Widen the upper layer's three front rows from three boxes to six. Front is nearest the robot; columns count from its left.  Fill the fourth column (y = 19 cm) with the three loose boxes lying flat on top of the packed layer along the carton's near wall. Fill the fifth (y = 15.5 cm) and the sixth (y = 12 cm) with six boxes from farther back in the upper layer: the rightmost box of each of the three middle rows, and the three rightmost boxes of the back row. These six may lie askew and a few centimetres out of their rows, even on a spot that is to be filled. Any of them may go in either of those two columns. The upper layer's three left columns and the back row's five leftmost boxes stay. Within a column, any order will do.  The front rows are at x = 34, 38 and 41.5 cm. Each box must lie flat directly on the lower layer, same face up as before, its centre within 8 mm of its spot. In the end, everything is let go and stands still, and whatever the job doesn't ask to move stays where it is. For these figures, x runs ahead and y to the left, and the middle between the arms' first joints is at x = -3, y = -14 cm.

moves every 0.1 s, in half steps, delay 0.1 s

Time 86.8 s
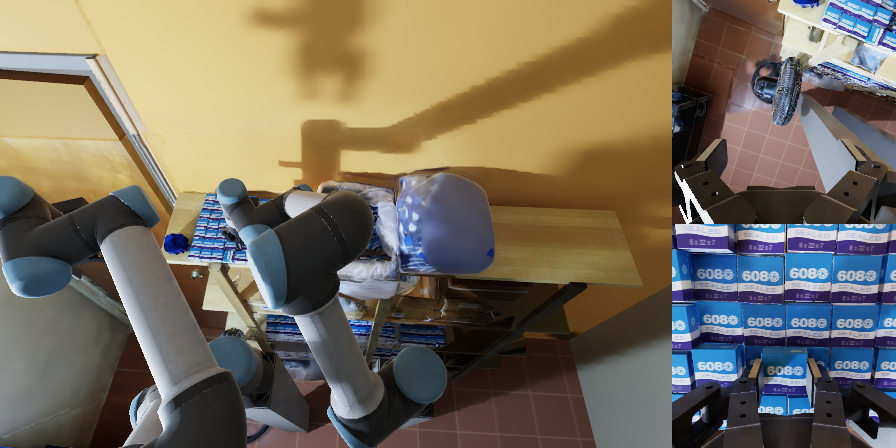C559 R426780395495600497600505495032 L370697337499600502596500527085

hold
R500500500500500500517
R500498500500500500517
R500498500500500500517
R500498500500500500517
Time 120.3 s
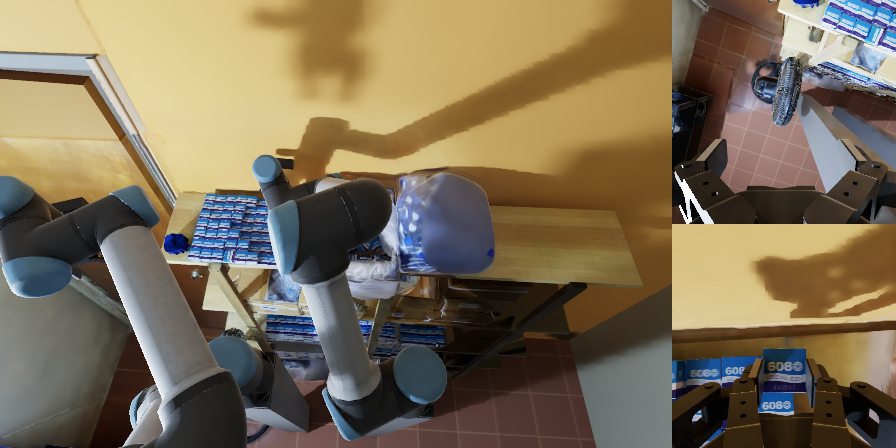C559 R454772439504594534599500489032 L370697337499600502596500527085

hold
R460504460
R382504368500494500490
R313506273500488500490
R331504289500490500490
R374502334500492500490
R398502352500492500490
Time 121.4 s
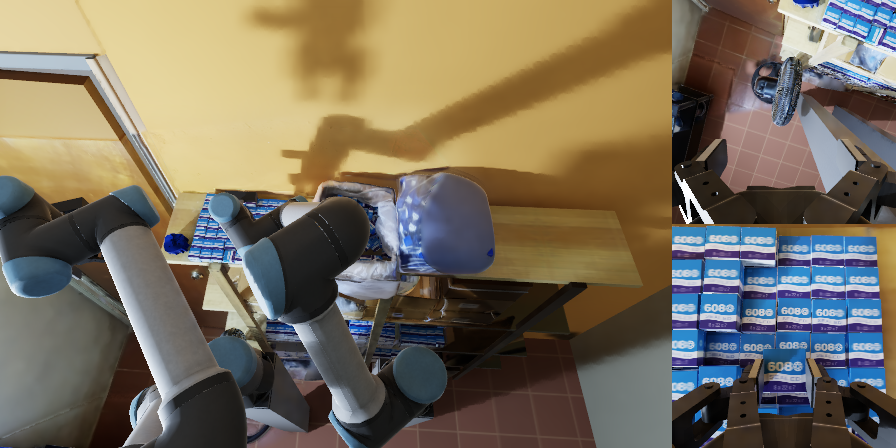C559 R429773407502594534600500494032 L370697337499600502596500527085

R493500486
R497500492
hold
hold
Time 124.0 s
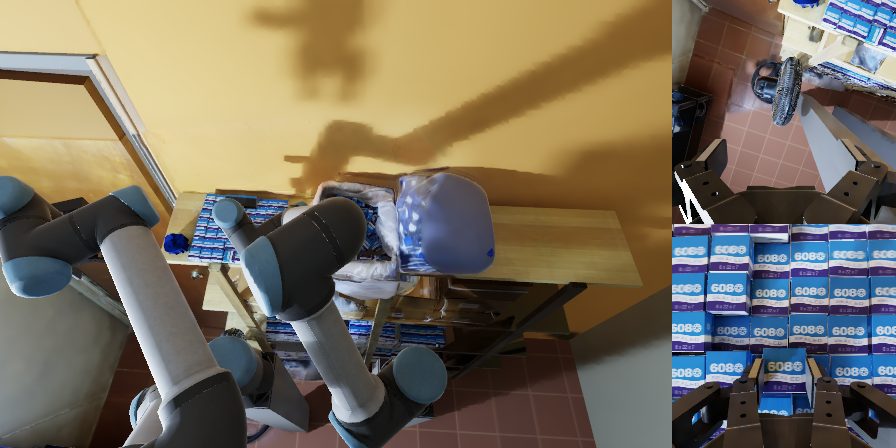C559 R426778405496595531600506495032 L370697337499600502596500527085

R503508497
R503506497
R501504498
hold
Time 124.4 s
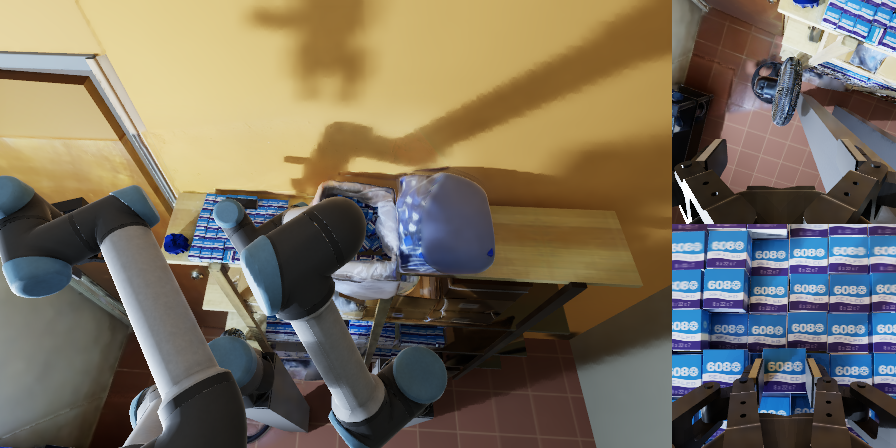C559 R426779405496595531600506495032 L370697337499600502596500527085

hold
hold
R500498500500500500517
R500498500500500500517
R500498500500500500517
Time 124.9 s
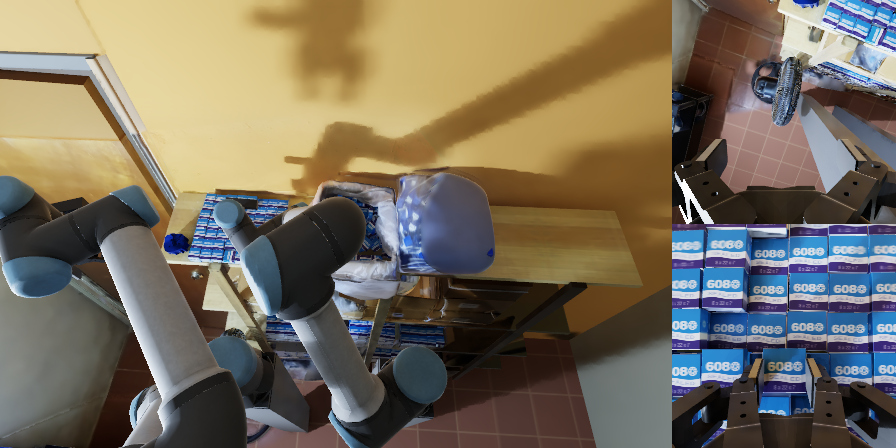C559 R426779405496595531600506495032 L370697337499600502596500527085

R500498500500500500517
R500498500491498511517
R499498502482494521500
R499498502474490533500
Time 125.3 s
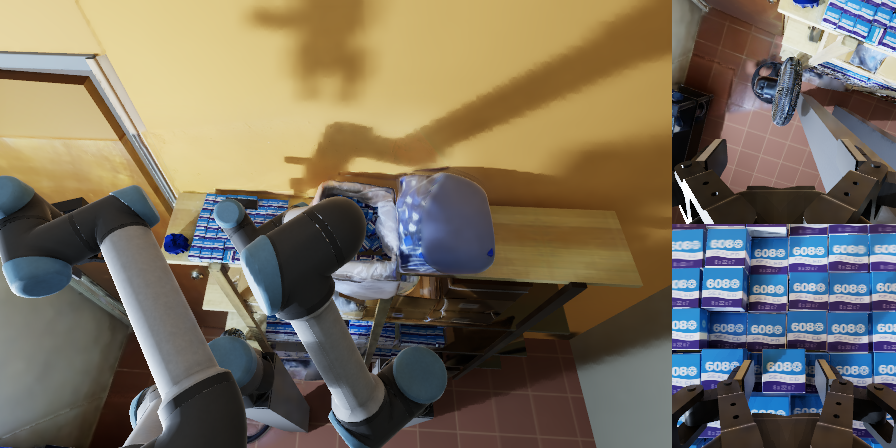C559 R427779404495595530600507495048 L370697337499600502596500527085

R497494503469486539500
R489492504474490533500
R482490503482492524500
R476490503491496513500
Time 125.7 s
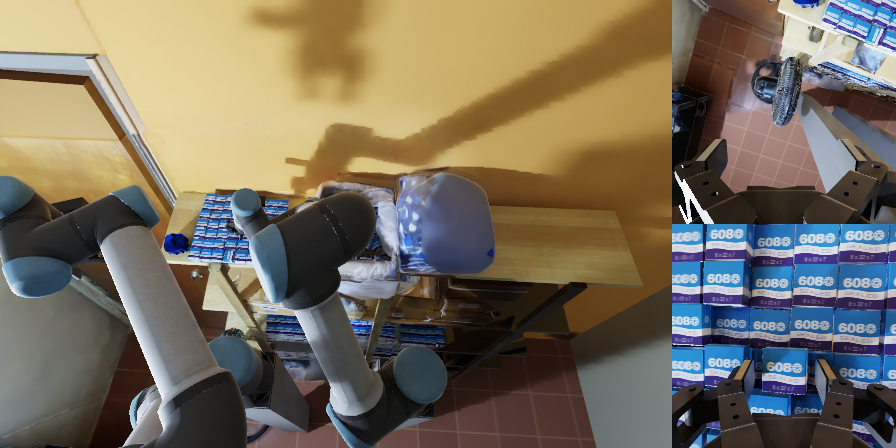C559 R426780405481597518598520498049 L370697337499600502596500527085

R472490502496498507500
R470492503
R472494502
R475496502
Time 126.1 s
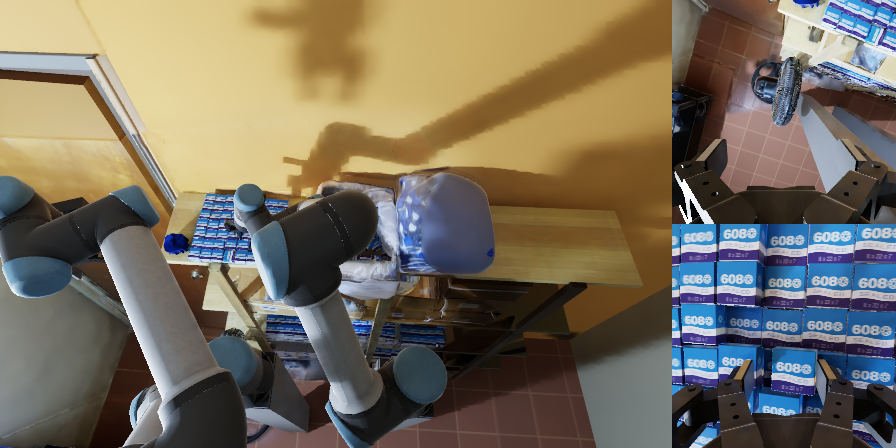C559 R424779405477596515597524498048 L370697337499600502596500527085

R480496501
R484496500
R490494499
R491490498
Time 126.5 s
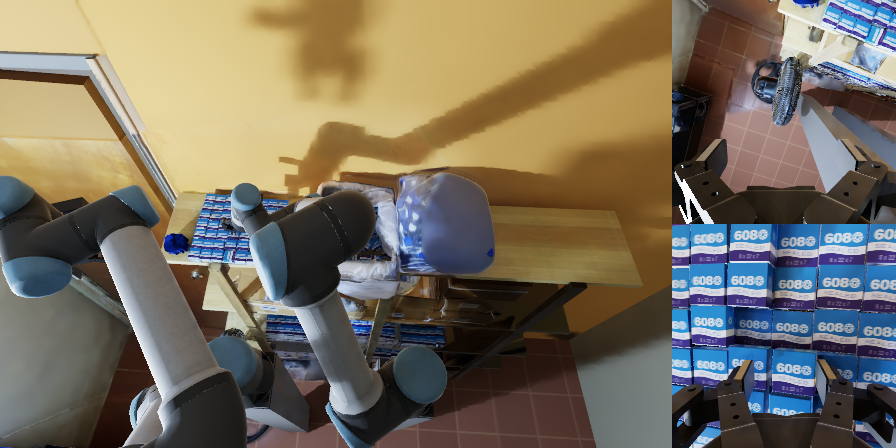C559 R422779405476596515597524498048 L370697337499600502596500527085

R496474499
R498458499
R497458500
R497462500
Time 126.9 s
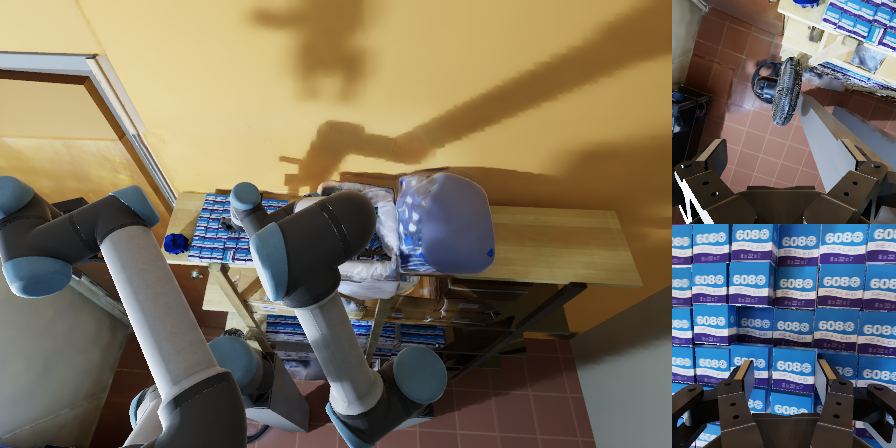C559 R422777405477596514597524498048 L370697337499600502596500527085

R496472502
R496480502
R496484502
R495486503
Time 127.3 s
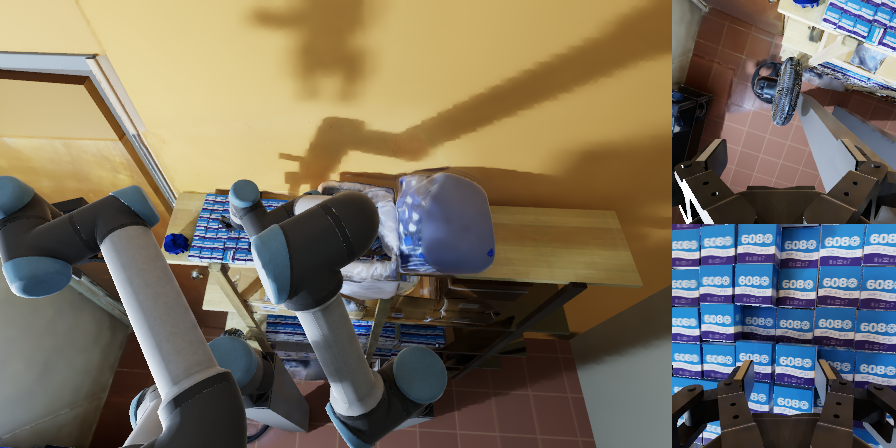C559 R422775405477596514597524498048 L370697337499600502596500527085

R495488503
R496492502
R497496500
hold
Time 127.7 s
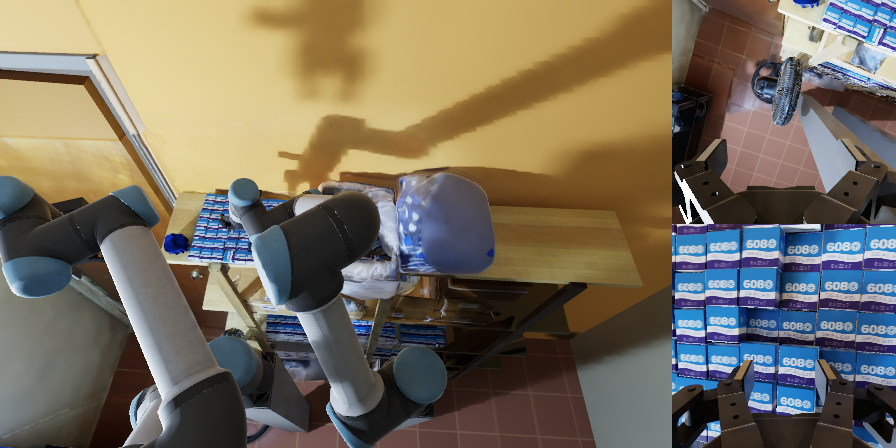C559 R422773405476596515597524498048 L370697337499600502596500527085

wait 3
R488500516499502502500
R458498557500504506500
R422496604501508511500
R394496646500512516500
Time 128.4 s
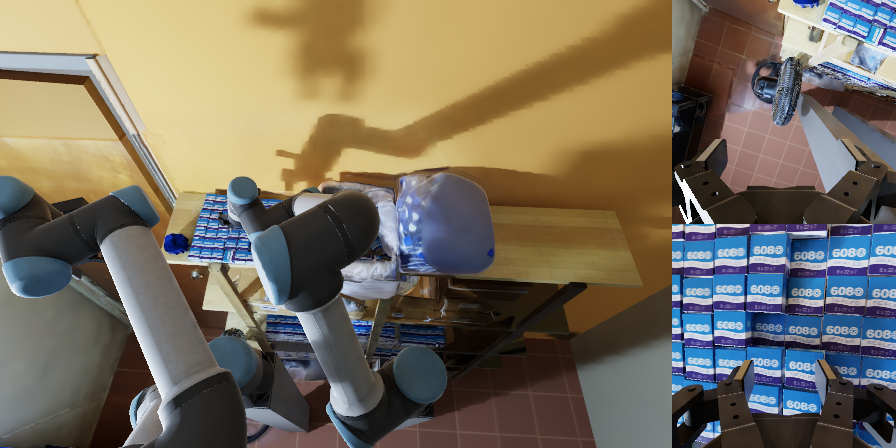C559 R419772407475596515597525498048 L370697337499600502596500527085

R383498661500514518500
R398500642498512517500
R430504601498510511500
R460508564498506506500
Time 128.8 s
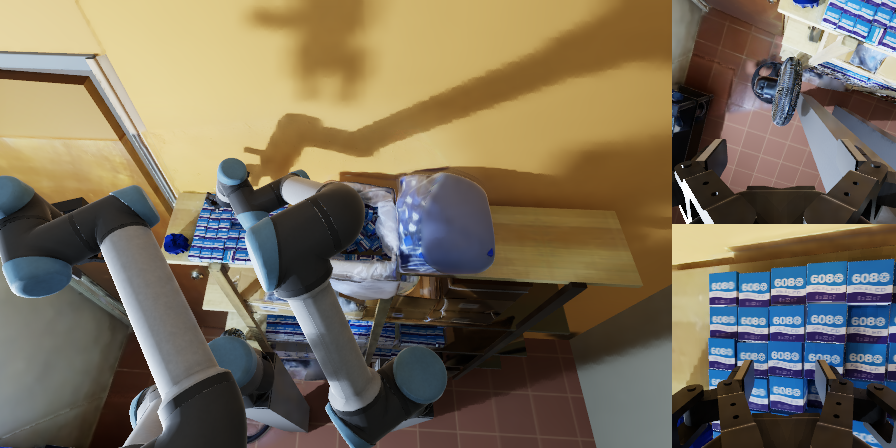C559 R406771425469594517594532494048 L370697337499600502596500527085

R483510535
R495510517
R502512510
R505512504
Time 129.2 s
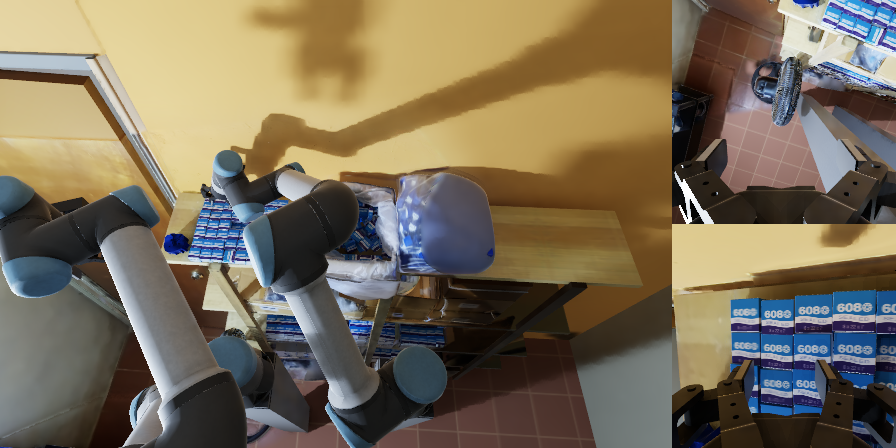C559 R402770430467593518594534492048 L370697337499600502596500527085

R506510502
R504508501
R503506500
hold
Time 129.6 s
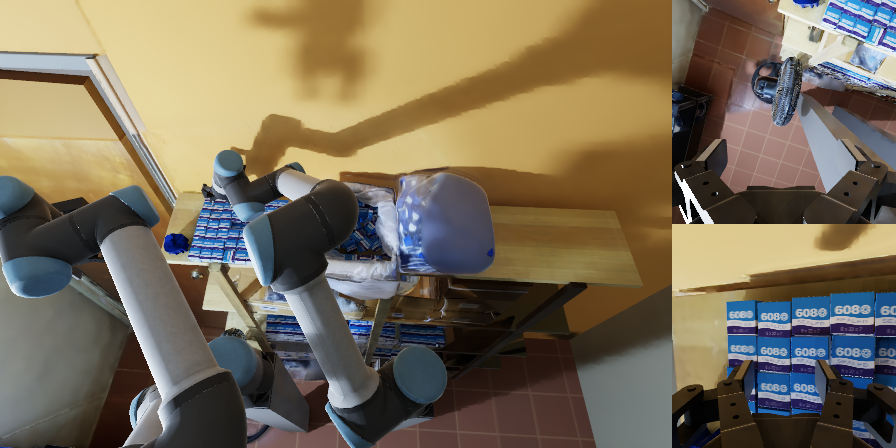C559 R402771431468593517594534491048 L370697337499600502596500527085

hold
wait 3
R501504508
R502518525
R502526534
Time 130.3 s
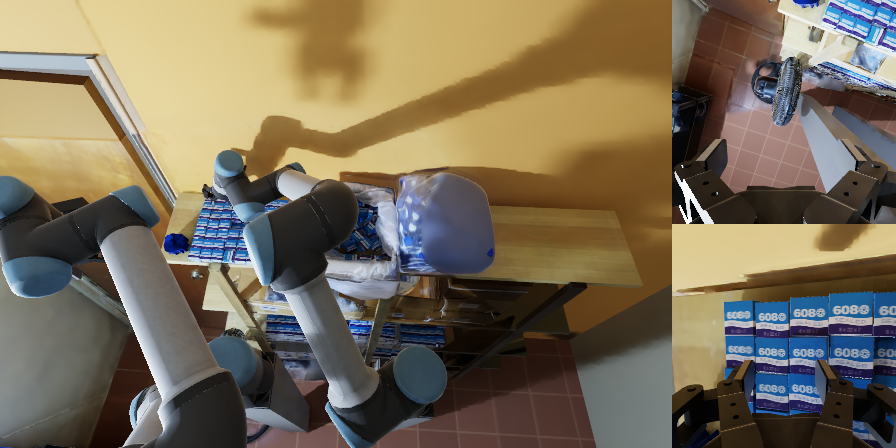C559 R403772431468593517594534491048 L370697337499600502596500527085

R501524533
R500516524
R500510516
R501504508
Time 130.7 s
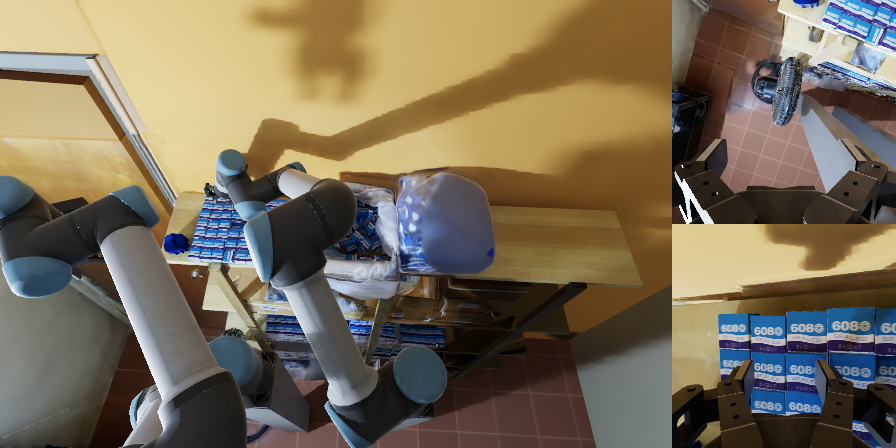C559 R403775434468593517594534491048 L370697337499600502596500527085

R500502506
hold
hold
hold
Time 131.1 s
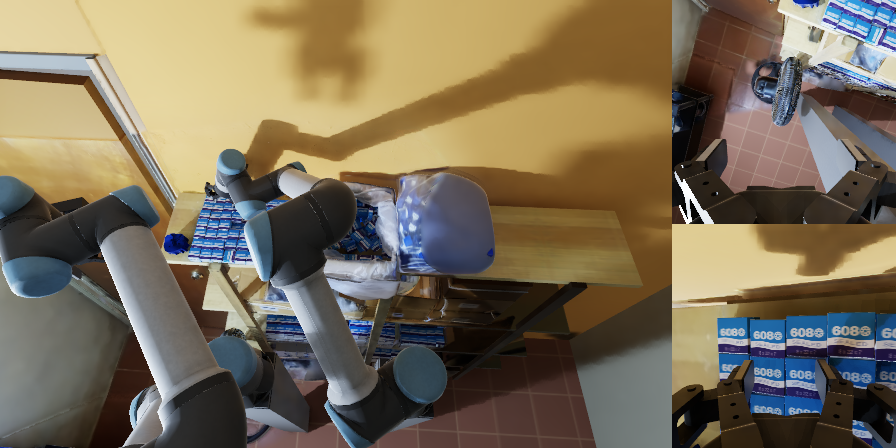C559 R403775435468593517594534491048 L370697337499600502596500527085

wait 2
R501504498
R504508498
R504508498
R504508498
R511506496
R520506496
R525504495
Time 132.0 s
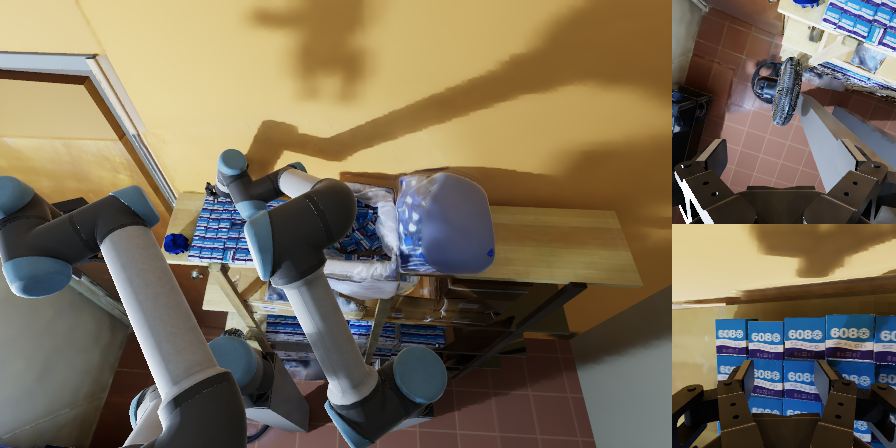C559 R403776435468593517594534491048 L370697337499600502596500527085

R527502494
R525496495
R524492497
R517490499
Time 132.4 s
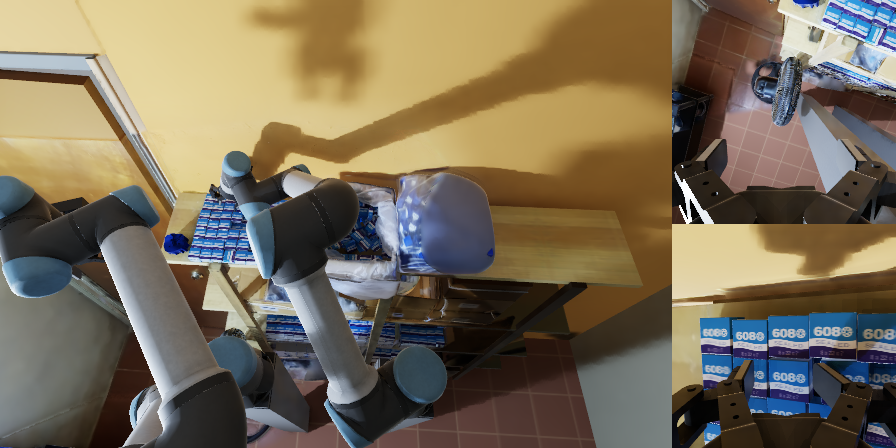C559 R406777435468593516594533491048 L370697337499600502596500527085

R511488499
R506468500
R503446500
R500448500
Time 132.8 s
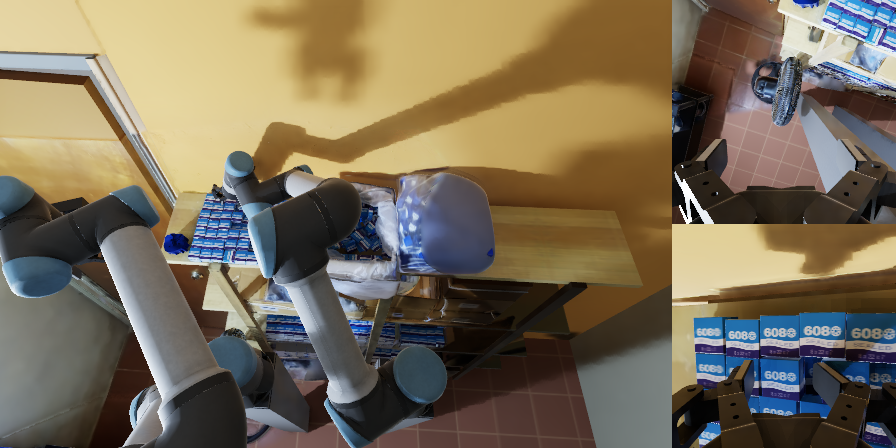C559 R408777434468593516594534491048 L370697337499600502596500527085

R500454500
R499468502
R499476502
R499480502
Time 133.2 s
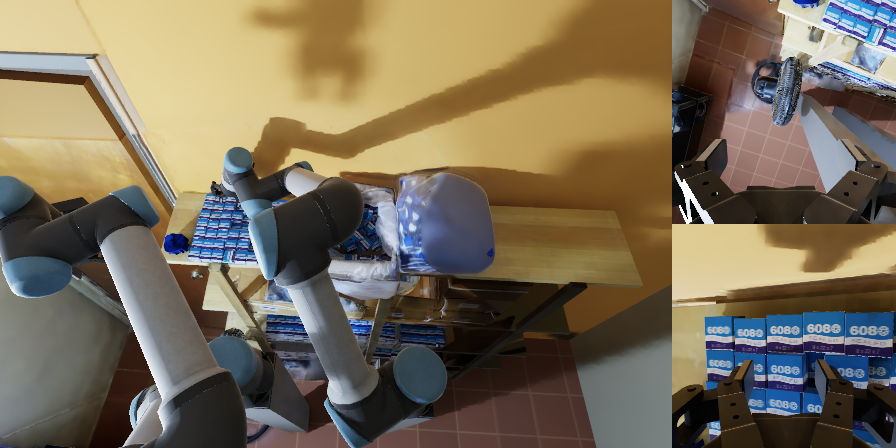C559 R408773434468593516594533491048 L370697337499600502596500527085

R499482502
R499484502
R499490502
R499494502
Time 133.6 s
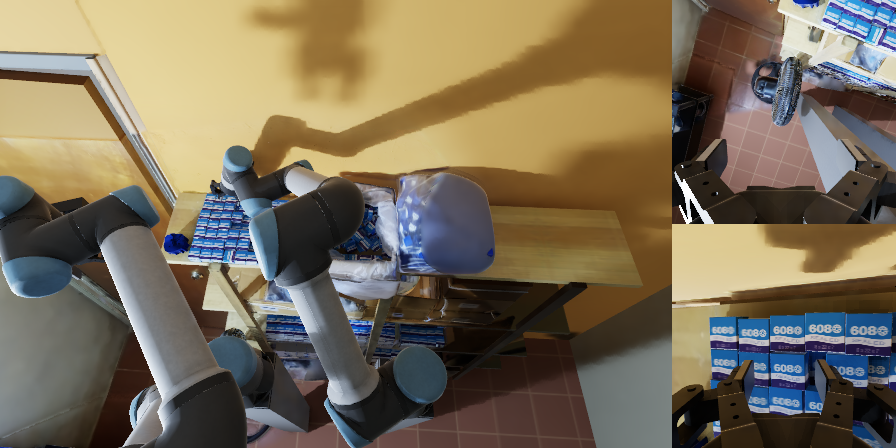C559 R408771434468593517594534491048 L370697337499600502596500527085

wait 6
R500504500
R501504498
R501504498
R501504498
R501504498
R501504498
R501504498
R501504498
hold
hold
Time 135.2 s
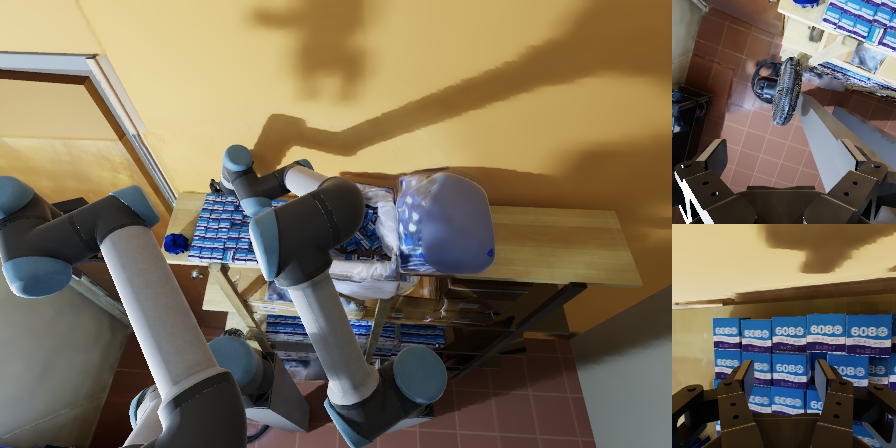C559 R408770434468593517594534491048 L370697337499600502596500527085

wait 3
R506504500498500496500
R521514497495502482500
R543524493490502462500
R563528486486500446500
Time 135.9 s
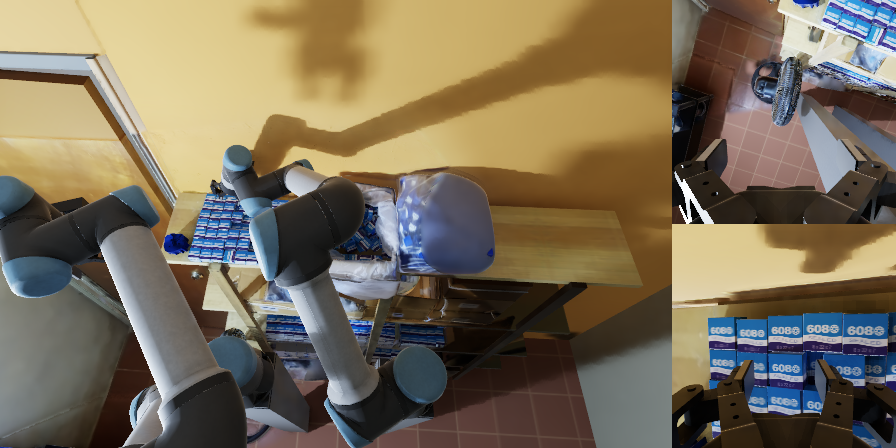C559 R409772434470594516594531491048 L370697337499600502596500527085

R572524481486498437500
R565514480486496443500
R546506484490496460500
R526500488493496475500
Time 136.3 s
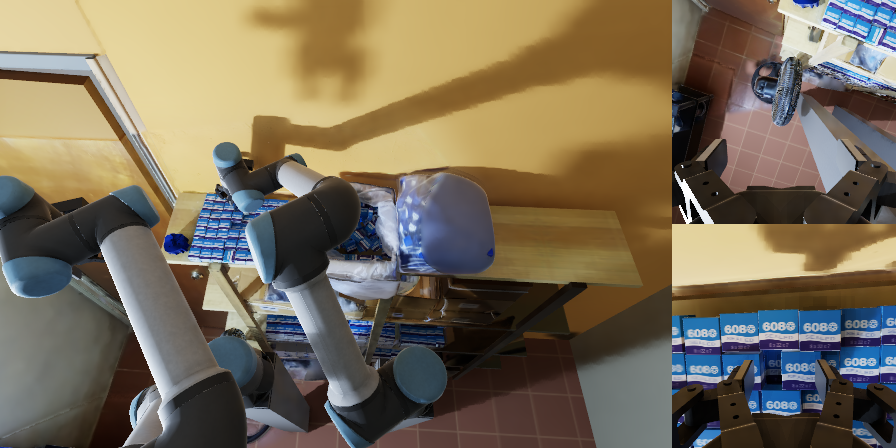C559 R417775433493599511599509489048 L370697337499600502596500527085

R512498492496498486500
R504498495498498493500
R498498496
R497498497
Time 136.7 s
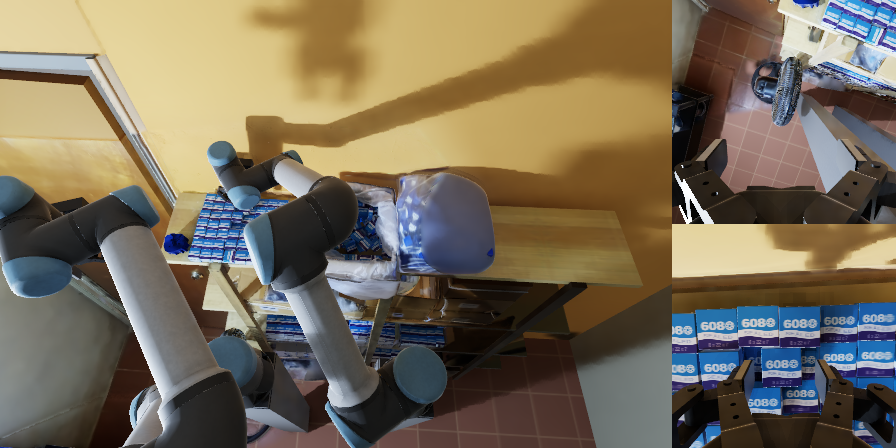C559 R420775432501600508600500490048 L370697337499600502596500527085

R496498499
R496498499
hold
hold
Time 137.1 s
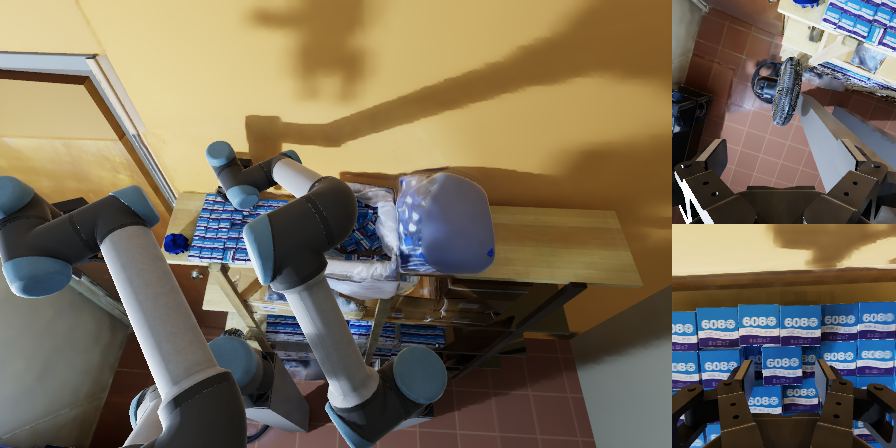C559 R420775432501600508600499491048 L370697337499600502596500527085

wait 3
R500510500
R503528500500496500500
R503536500
R503534500
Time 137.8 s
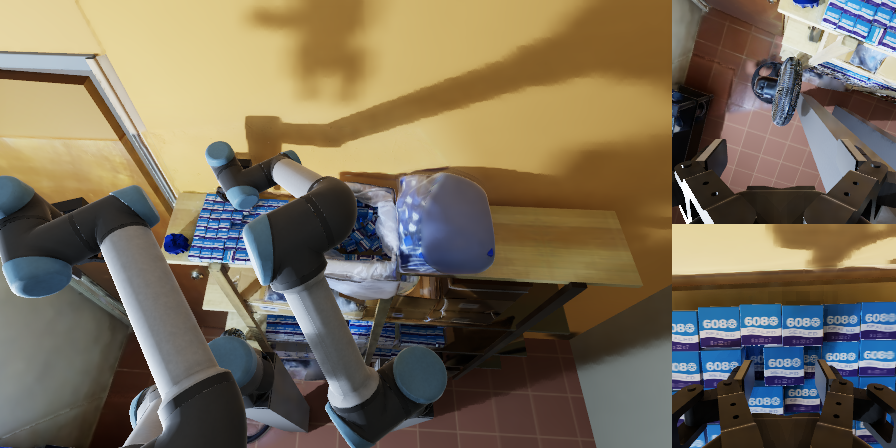C559 R420776432501600509600500491048 L370697337499600502596500527085

R503524500
R503516500
R503508500
R503506500
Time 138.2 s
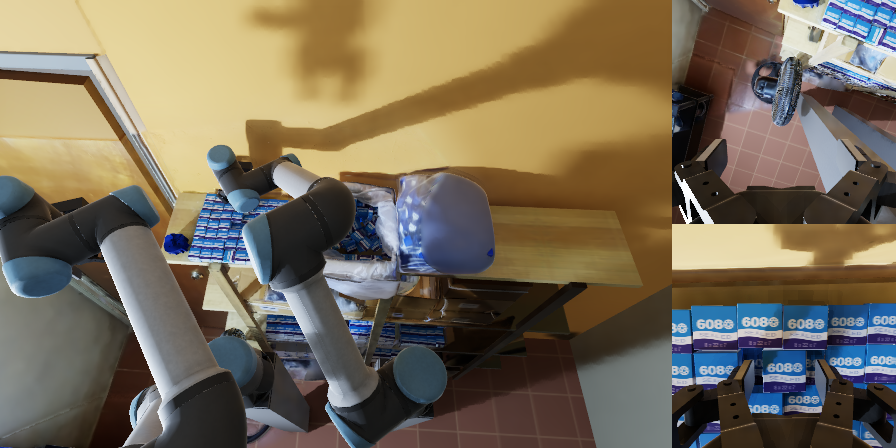C559 R420779432501600509600500493048 L370697337499600502596500527085

R503504500
R503504500
hold
hold
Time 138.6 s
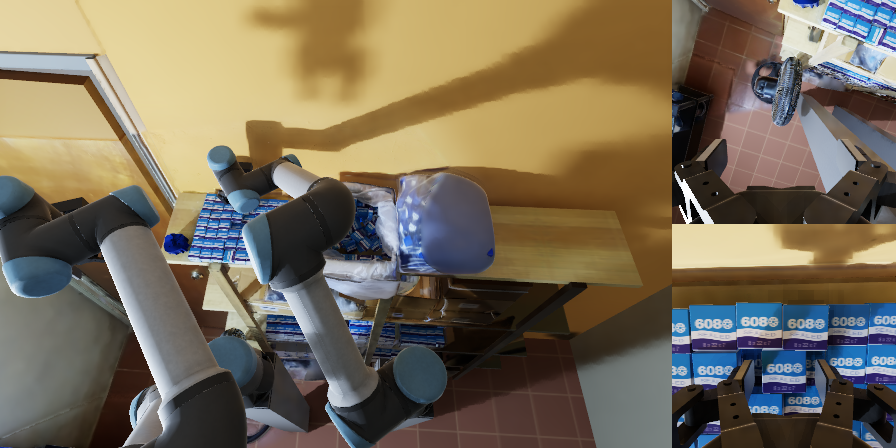C559 R420779431501600509600500493048 L370697337499600502596500527085

hold
hold
hold
R500498500500498500460
R500498500500498500460
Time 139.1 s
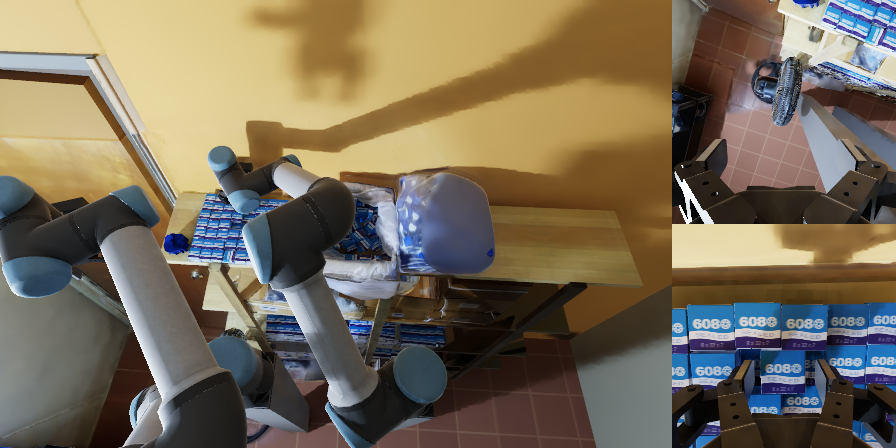C559 R420780431501600508600499493048 L370697337499600502596500527085

R500498500500498500460
hold
R500498500502500501460
R500498500500500500469
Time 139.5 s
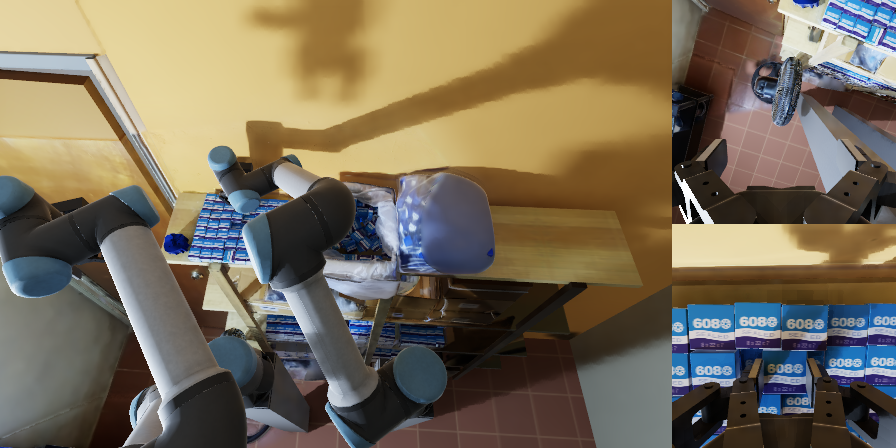C559 R420780431501600508600499493032 L370697337499600502596500527085

R500498500500500500469
R500498500500500500469
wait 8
R500472500
R500446500
R500446500
R499452502
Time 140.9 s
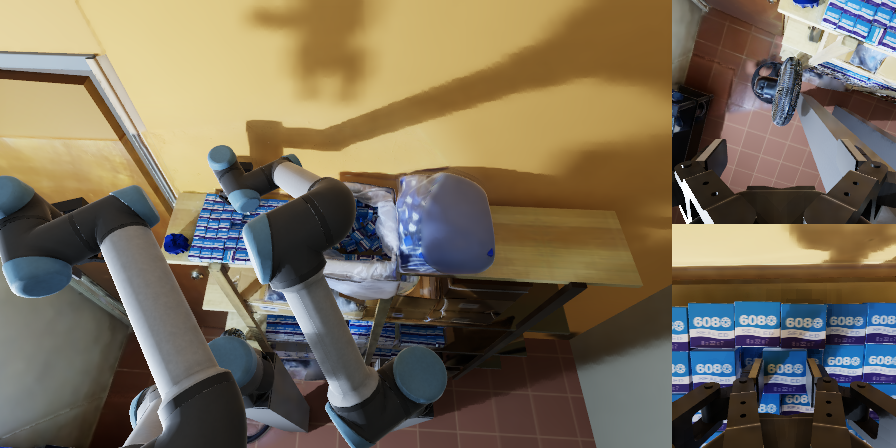C559 R420778431501600508600499494032 L370697337499600502596500527085

R497464503
R497476503
R497482503
R497490503
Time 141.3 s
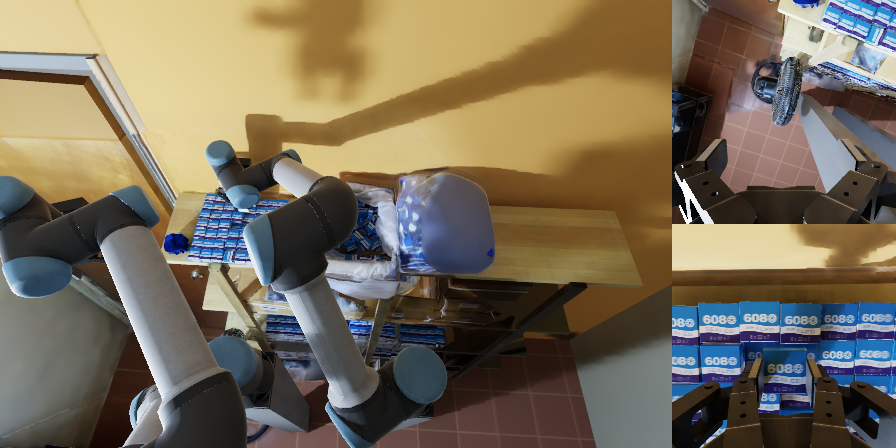C559 R420774431501600508600499494032 L370697337499600502596500527085

hold
hold
R500504500
R500506500
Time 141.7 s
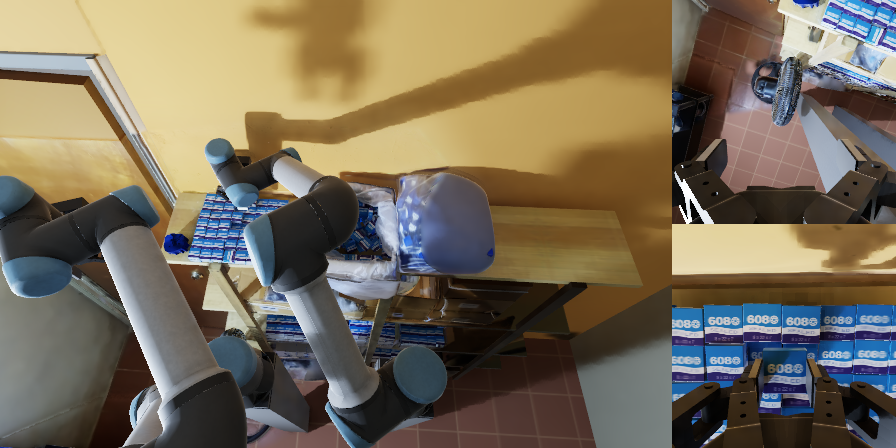C559 R420772432501600509600500494032 L370697337499600502596500527085

R501506498
R501506498
R501506498
R501506498
R501506498
R501506498
R501506498
R501504498
hold
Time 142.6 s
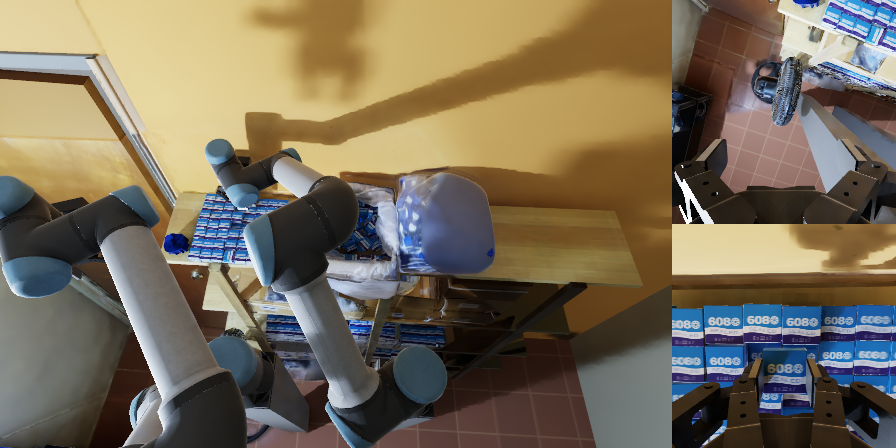C559 R420773432501600509600500494032 L370697337499600502596500527085

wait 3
R504500490
R513500467
R528498432
R544494392
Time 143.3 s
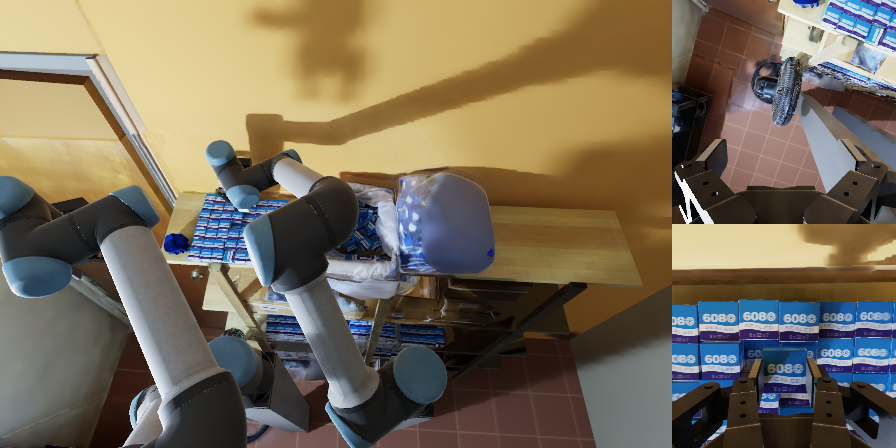C559 R421774430501600508600499493032 L370697337499600502596500527085

R560492356
R571492331502498501490
R577492320
R574492333
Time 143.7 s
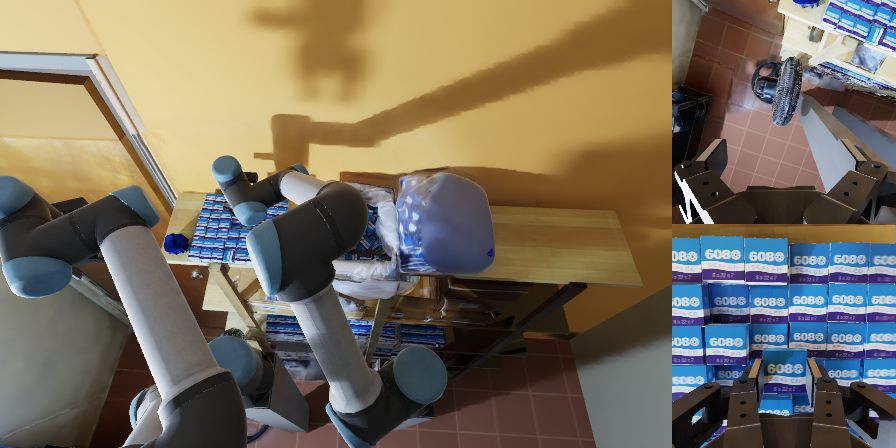C559 R428775415501600508600499493032 L370697337499600502596500527085

R559492366
R539490409
R522490445
R509490471
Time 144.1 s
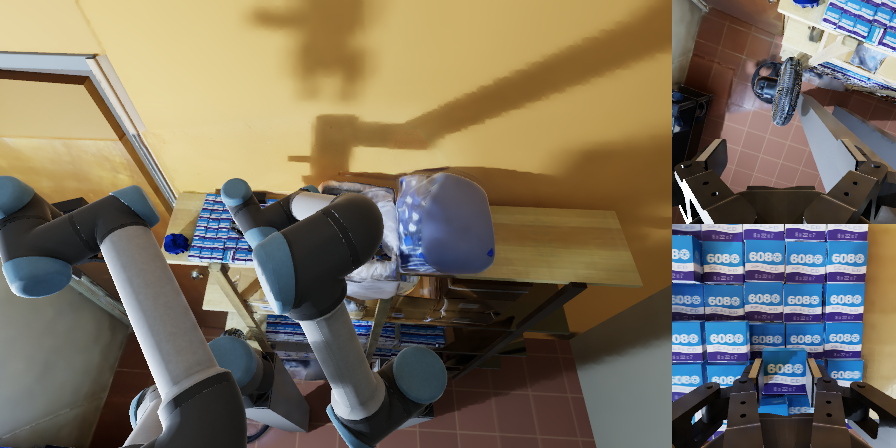C559 R436775398501600507600499494032 L370697337499600502596500527085

R501490487
R497490495
R494490498
R496490499
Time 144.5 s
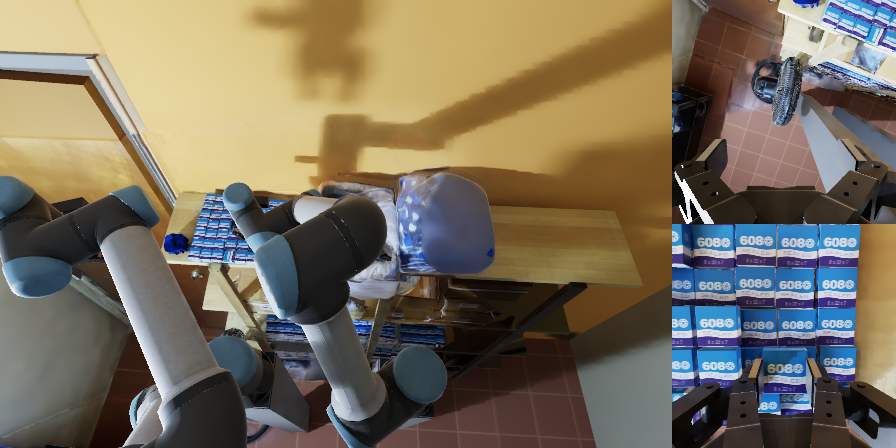C559 R437775395501600508600499494032 L370697337499600502596500527085

R496492499
R497494500
hold
hold
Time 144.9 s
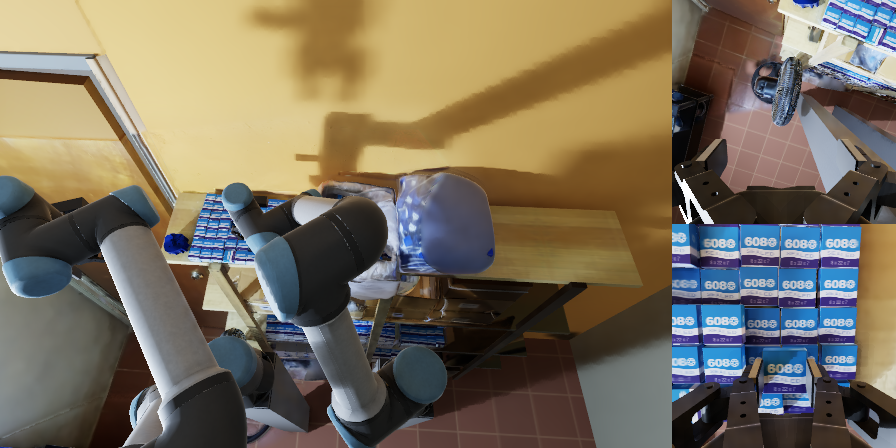C559 R437773395501600508600500494032 L370697337499600502596500527085

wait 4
R500514500502498501490
R500536497507500504490
R498546496510500504490
R500544494509500502490
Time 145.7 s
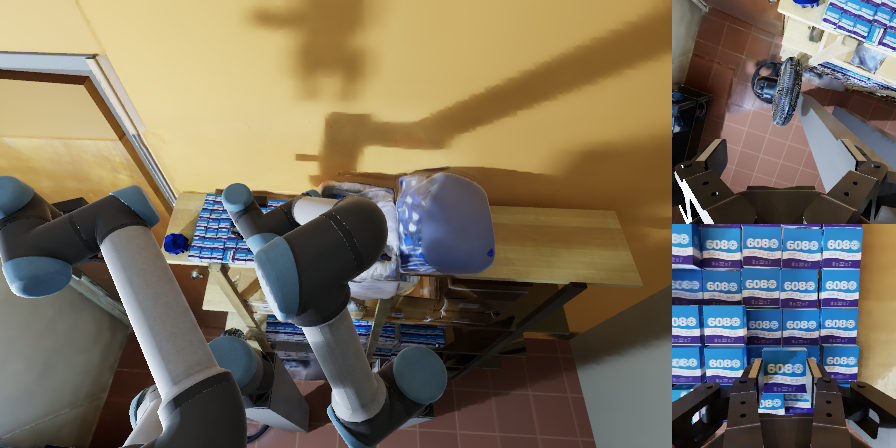C559 R436774395500600510600501494032 L370697337499600502596500527085

R500534494506500502490
R502522494
R501514496
R501510496
